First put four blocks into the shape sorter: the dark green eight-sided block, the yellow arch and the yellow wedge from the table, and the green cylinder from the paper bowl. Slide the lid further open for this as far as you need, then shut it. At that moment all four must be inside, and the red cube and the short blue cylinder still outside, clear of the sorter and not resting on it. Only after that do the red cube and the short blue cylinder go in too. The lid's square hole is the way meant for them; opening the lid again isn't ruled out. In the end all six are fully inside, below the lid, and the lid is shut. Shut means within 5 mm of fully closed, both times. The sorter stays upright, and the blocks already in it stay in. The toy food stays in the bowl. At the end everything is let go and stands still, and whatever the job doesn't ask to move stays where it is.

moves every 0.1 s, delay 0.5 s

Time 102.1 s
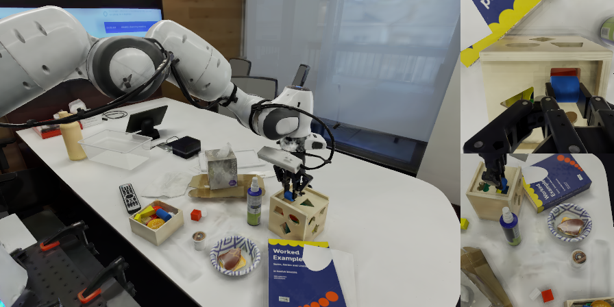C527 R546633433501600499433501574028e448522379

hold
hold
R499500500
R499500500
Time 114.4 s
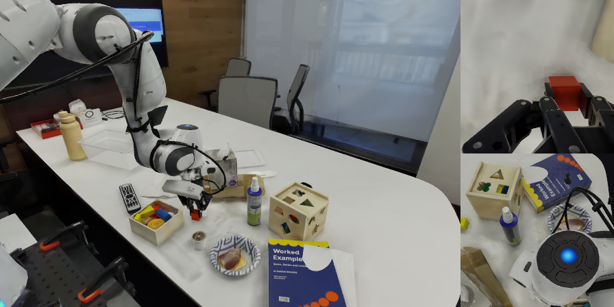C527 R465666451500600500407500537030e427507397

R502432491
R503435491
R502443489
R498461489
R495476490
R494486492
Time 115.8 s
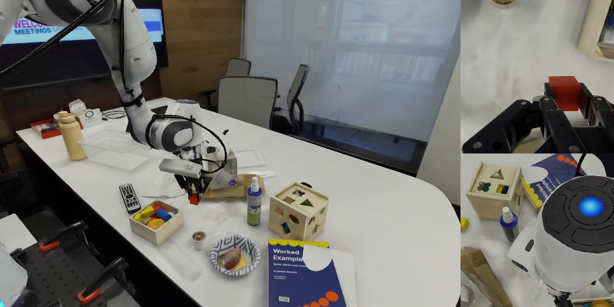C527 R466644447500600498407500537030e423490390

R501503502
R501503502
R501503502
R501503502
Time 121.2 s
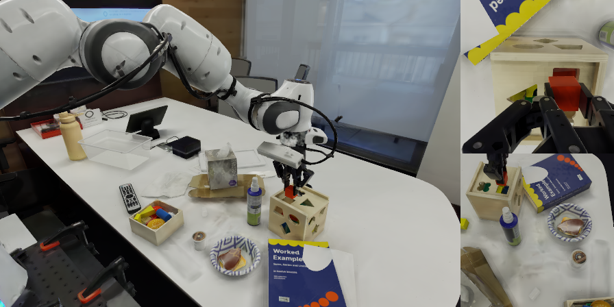C527 R546629431502600499432502573030e448516377

R494502506501502502490
R495500506
R496499506
R496499506
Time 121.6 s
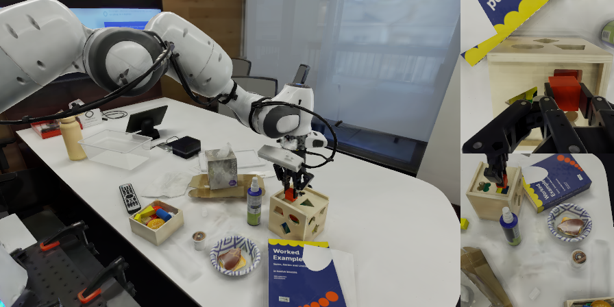C527 R546631431502600499432502573030e448518377

R496499506
R496499505
R497499504
R497499503
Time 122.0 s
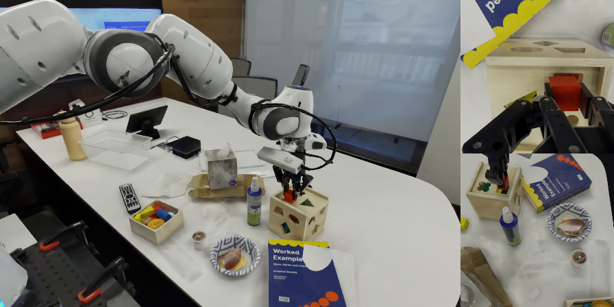C527 R546632431501600499432502573030e448519377

R498500501
hold
hold
hold
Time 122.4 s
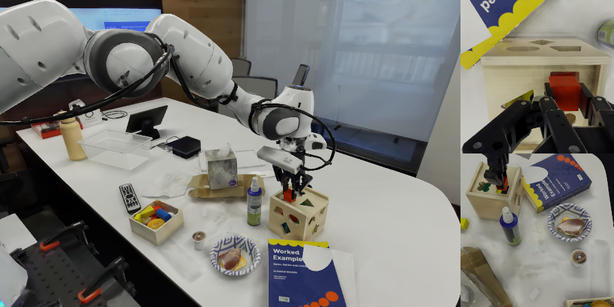C527 R545632432501600501433500574030e448519378

hold
hold
hold
hold
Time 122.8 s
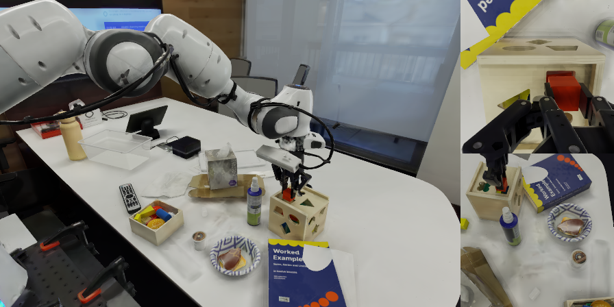C527 R545632433500600500433500574030e448519378

R499500500
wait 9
R499503501
R499505501
R499507501
R500508501
R501509502
R502509503
R502507503
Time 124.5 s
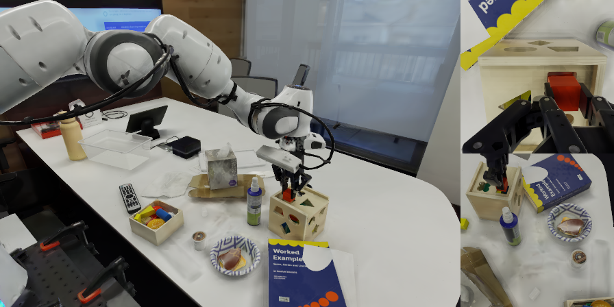C527 R545632433500600500433500574030e448519378

R503506502
R503504502501499499514
R504503502501499499507
R504503502501499499507
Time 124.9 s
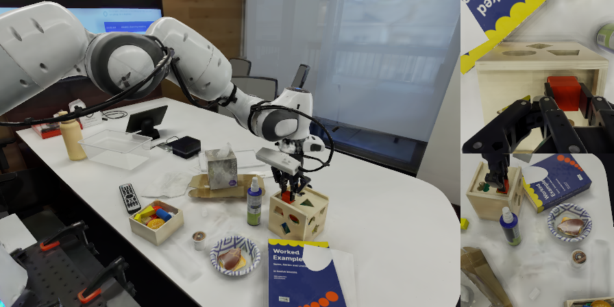C527 R544634432499600499433500574030e448520378

R504502503
R504501503
R504500503
R504500502
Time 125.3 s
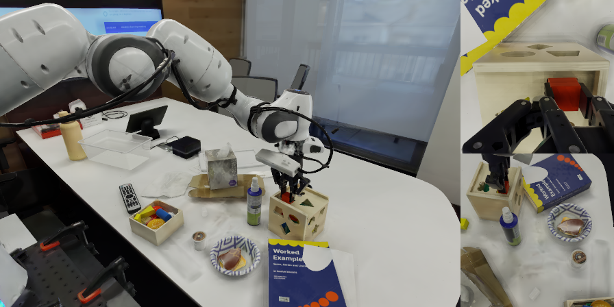C527 R544635432499600499433500574036e448521378

R503500501
hold
hold
hold
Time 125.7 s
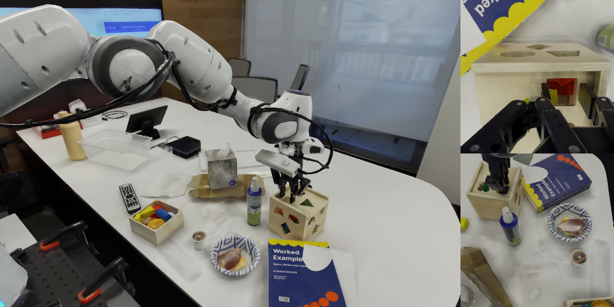C527 R544636433499600499433500574037e448521378

hold
hold
hold
hold
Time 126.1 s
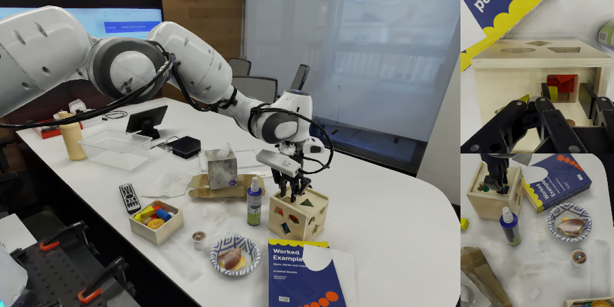C527 R545636433500600500433500574037e448522378

hold
R499491500
R499482500
R494464497499500500540
R489448493499500501540
R480439488499500502540
R471436483498500503540
R467446481497500504531
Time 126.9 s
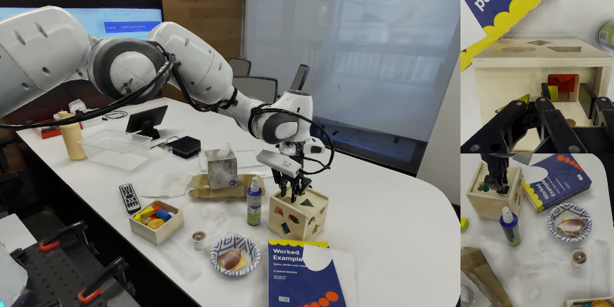C527 R545635433500600501432500574037e448521378

R466458481497500504522
R470475483496500504514
R474488485496500503505
R478495488496500503500
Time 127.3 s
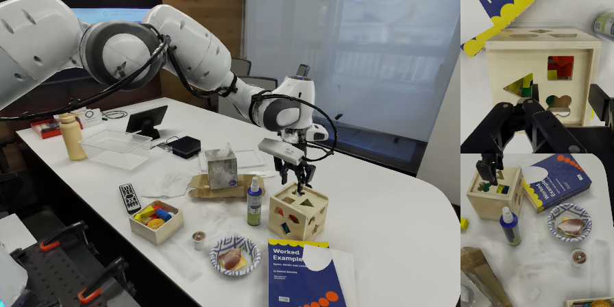C527 R547621434503600503433500574066e447513377

R482497490497500503500
R486496491497500502500
R488495492497500502500
R489494493
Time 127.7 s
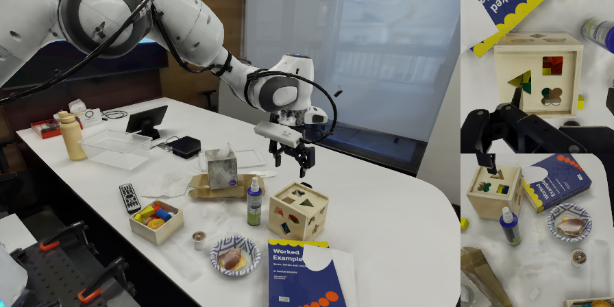C527 R543611432502600503433499574088e444502375

R492495494
R495497494
R499499496
R501501497
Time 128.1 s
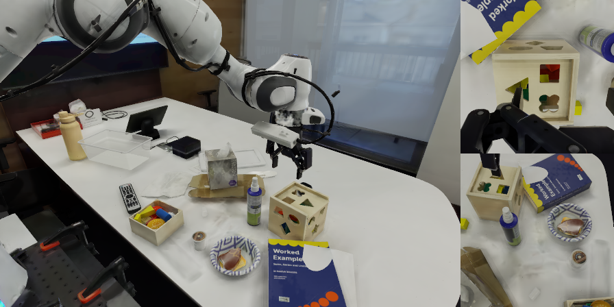C527 R540612431501600502433499574088e443500375

R502502499
R502502500
R502502502
R502502502
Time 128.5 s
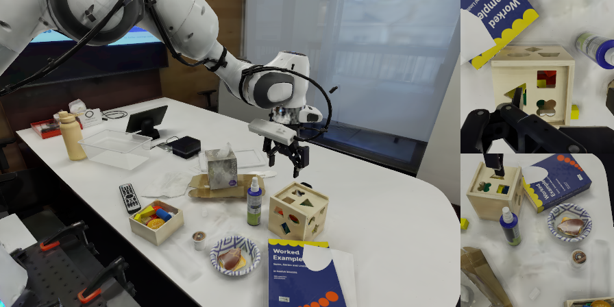C527 R538610430499600501432499574088e442498375

R502502502
R502502502
R502502501
R502502501
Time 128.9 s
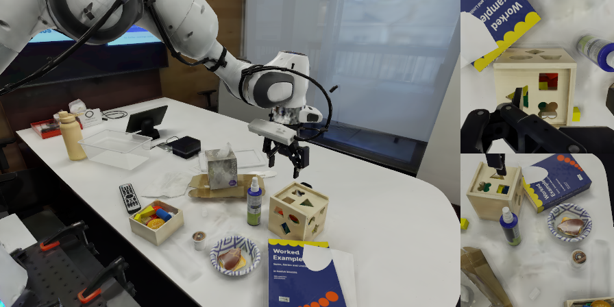C527 R538610429499600500432500574088e441497375

R502502501
R502501501
R502501502
R503500502
R503500502
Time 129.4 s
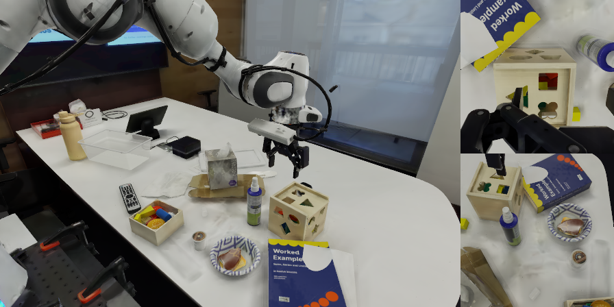C527 R538610429499600500433500574088e441497375

R502500501
hold
hold
hold
hold
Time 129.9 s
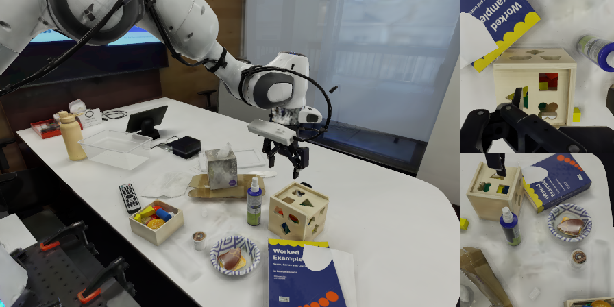C527 R538611429499600500433500574088e442498375

hold
hold
hold
hold
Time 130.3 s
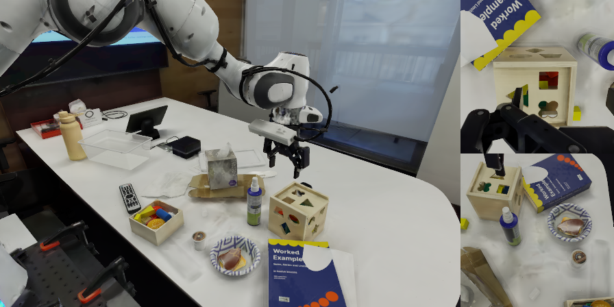C527 R538611429499600500433500574088e442498375

done
